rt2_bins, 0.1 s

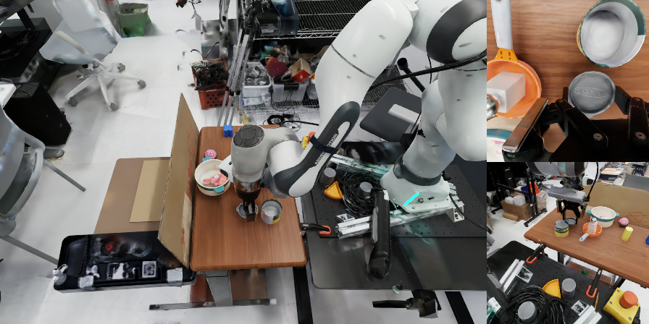R 533 115 33, -1 0 -100, -15 99 0, 65. Camera 527 554 824, 3 -63 -78, -100 -5 0

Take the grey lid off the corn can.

0 128 128 125 128 128 128 181
